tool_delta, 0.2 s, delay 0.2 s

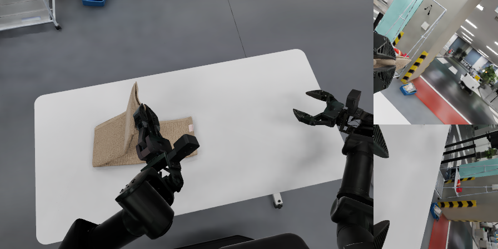R 415 993 511, -74 33 58, 64 10 76, 95. L -127 763 366, -29 16 94, 65 75 8, 10. Camera 1089, 0 92 38, 100 0 0

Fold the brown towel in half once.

L506566498503500518491
